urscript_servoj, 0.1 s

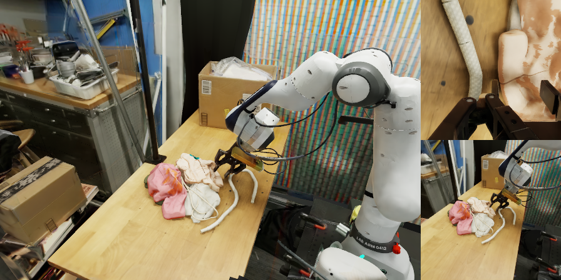R joints 8 14 -11 -133 81 157 -19, 584 -23 37, 49 30 -82, 71 42 57, 48. Camera 125 773 784, 46 -71 -54, -84 -54 0
servoj([0.1345, 0.2436, -0.1978, -2.3229, 1.4119, 2.7487, -0.3234])
rq_move(108)

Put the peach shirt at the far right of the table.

servoj([0.1362, 0.2877, -0.1931, -2.2869, 1.4293, 2.7620, -0.3303])
rq_move(128)
